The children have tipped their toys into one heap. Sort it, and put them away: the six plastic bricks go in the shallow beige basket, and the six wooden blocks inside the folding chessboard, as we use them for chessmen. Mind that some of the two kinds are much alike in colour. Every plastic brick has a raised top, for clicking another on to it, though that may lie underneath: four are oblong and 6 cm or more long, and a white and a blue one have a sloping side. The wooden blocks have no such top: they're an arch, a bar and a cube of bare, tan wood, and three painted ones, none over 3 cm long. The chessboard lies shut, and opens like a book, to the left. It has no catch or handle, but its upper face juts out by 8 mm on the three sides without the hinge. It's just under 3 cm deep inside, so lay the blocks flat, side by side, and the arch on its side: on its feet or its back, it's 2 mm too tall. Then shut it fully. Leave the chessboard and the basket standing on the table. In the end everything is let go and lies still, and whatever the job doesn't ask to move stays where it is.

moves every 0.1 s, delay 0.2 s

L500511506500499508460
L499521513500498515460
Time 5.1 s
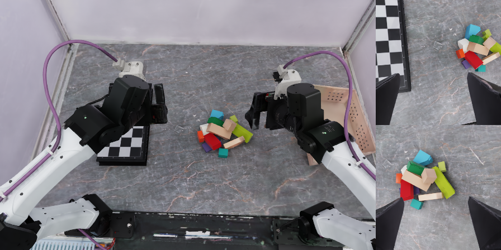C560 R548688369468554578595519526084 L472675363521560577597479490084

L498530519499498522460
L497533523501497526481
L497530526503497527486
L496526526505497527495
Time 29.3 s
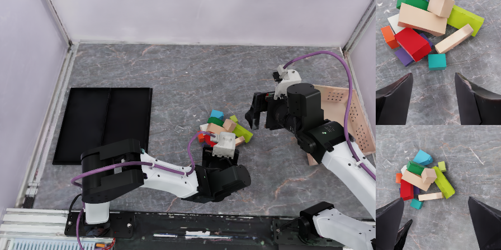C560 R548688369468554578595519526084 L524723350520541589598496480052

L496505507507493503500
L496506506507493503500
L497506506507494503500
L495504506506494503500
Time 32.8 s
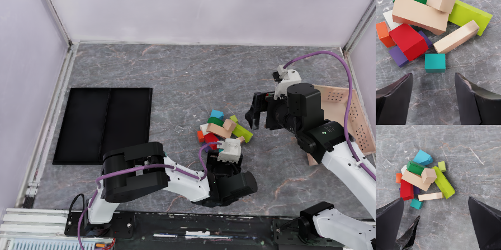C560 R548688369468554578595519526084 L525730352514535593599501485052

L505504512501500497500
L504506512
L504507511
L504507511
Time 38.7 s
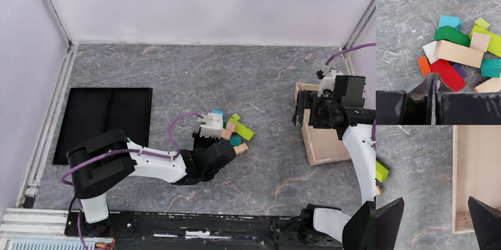C560 R587699370495575566600507500084 L512718365511537592599503487000

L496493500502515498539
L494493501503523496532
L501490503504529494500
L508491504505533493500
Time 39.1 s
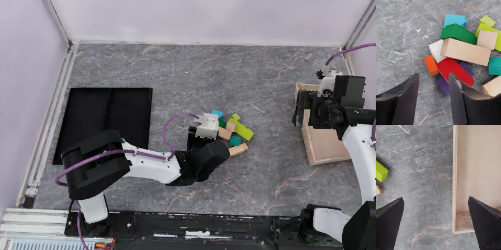C560 R587699370495575566600507500084 L507718365514537592599504484037

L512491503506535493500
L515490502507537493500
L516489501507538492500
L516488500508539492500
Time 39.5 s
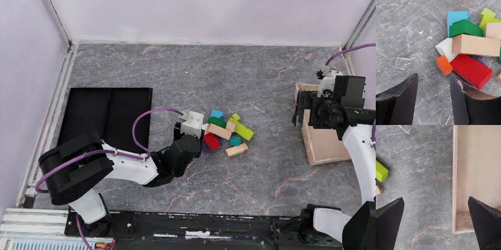C560 R587699370495575566600507500084 L501720367533536587593501464038

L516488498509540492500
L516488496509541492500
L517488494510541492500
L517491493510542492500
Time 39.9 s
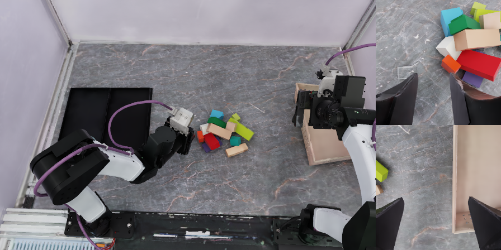C560 R587699370495575566600507500084 L497721371554534577582497443038

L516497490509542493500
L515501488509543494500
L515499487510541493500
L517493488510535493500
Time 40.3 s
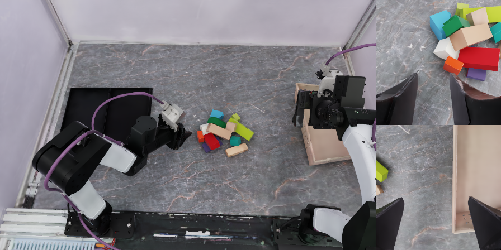C560 R587699370495575566600507500084 L495723373576529558562493422038

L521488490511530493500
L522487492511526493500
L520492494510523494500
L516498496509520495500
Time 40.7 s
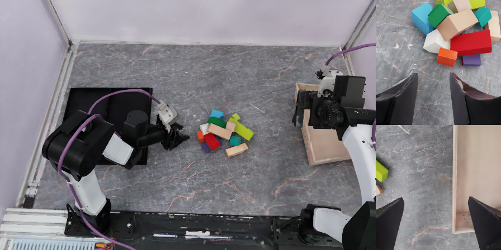C560 R587699370495575566600507500084 L496725372587526542545492411038

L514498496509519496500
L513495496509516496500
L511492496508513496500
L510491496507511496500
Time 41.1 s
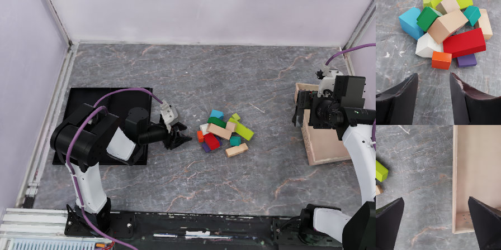C560 R587699370495575566600507500084 L498726372592523532535492407038

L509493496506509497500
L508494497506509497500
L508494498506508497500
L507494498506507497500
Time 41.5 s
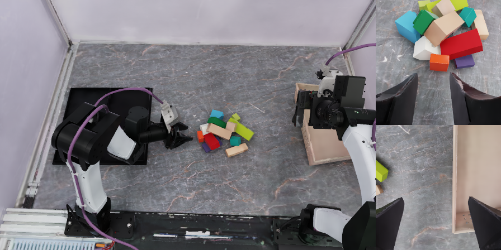C560 R587699370495575566600507500084 L499726372593522529531494405038

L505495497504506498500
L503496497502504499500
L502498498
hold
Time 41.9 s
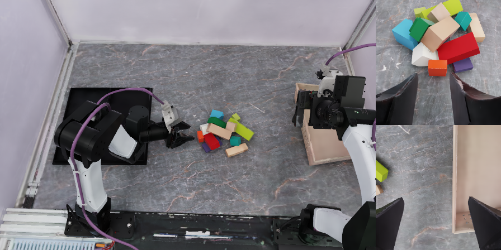C560 R587699370495575566600507500084 L500725371595518525526497403038

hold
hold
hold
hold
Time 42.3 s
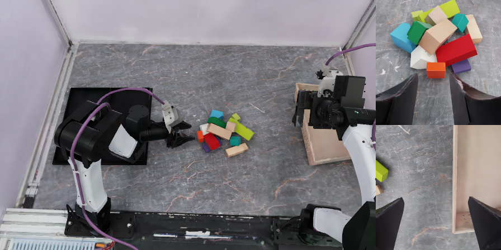C560 R587699370495575566600507500084 L501724371596517523524498403038

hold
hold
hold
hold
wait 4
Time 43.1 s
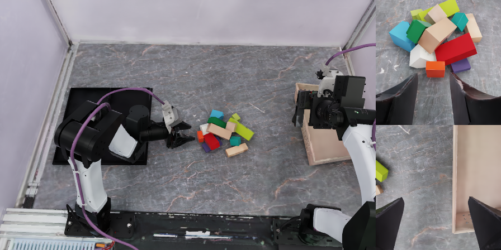C560 R587699370495575566600507500084 L501724371596518523524497403038

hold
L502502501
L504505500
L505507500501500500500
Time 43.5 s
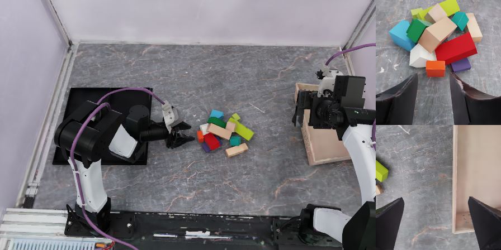C560 R587699370495575566600507500084 L501725371596518523524497403038

L507509500
L507511500502501500500
L509510500
L509505501503502500500
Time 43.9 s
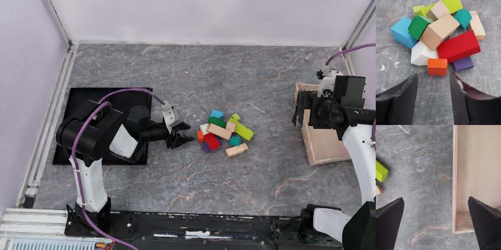C560 R587699370495575566600507500084 L501726372595519525526497403038

L507501501503501500500
L506499501503501499500
L504500500
L504500499
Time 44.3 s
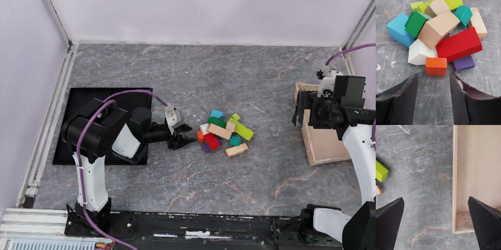C560 R587699370495575566600507500084 L502728372595520524526497403038

L504500499
L504501499
L503501499
hold
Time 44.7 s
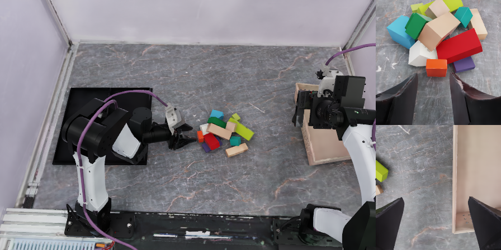C560 R587699370495575566600507500084 L502728372595519524525498403038

hold
hold
hold
hold
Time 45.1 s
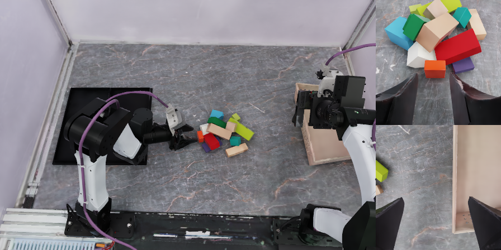C560 R587699370495575566600507500084 L503728371595518524525499403038

hold
L503504501
L507508501
L507508501
L507508501
L506505502
L506505504
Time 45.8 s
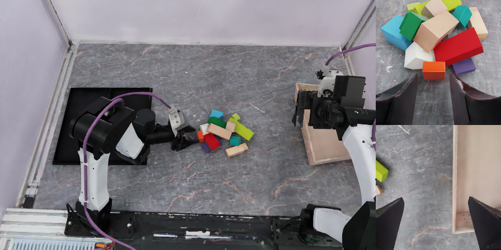C560 R587699370495575566600507500084 L505731371595519523524498403038

L506506503
L505506502
L505506502
L505504502
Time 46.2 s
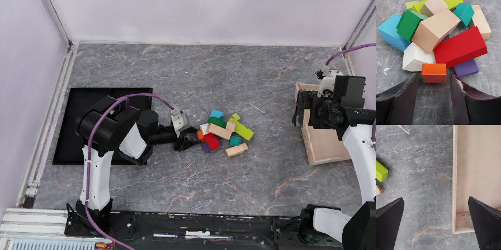C560 R587699370495575566600507500084 L506733372595519523524499403038

L503502501
hold
hold
hold
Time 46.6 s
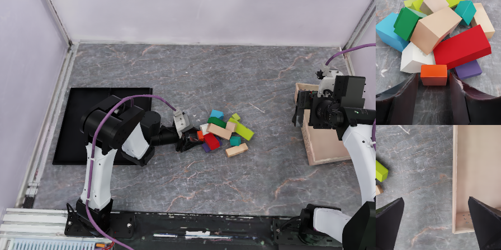C560 R587699370495575566600507500084 L508734372595519523524500403038

hold
hold
hold
hold
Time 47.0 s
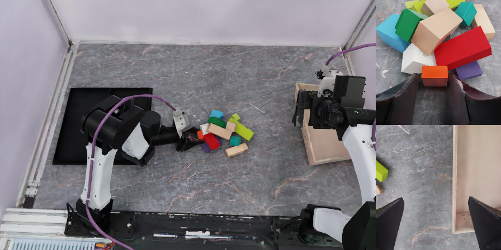C560 R587699370495575566600507500084 L508734373595519524524500403038

L500501499499501500462
L500501499500501500462
L500501499500501500471
L500501499500501500471
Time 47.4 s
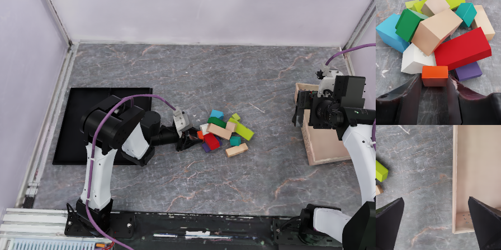C560 R587699370495575566600507500084 L508734373595518524525499403029

L500500499500501500471
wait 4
L499488499
L498475498
L495463498497498503490
L492453498495496505490
L483464494489493511490
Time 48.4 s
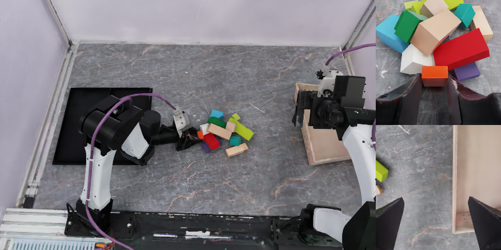C560 R587699370495575566600507500084 L508732372595519523524498403029

L474485492482489516490
L467506491477486521490
L463516491475484523490
L459518491475484524490
